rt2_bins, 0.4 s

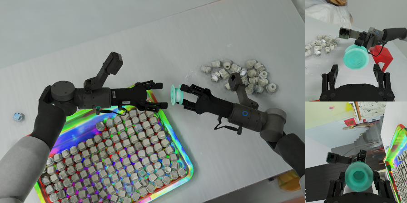R 476 -115 185, 48 87 3, -21 15 -97, 56. L 481 -55 192, -7 -99 -14, -91 1 42, 72. Camera 108 33 1162, 35 -6 -94, -17 -99 0

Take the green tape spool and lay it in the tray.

0 128 128 128 128 128 128 200 128 120 128 128 128 128 0
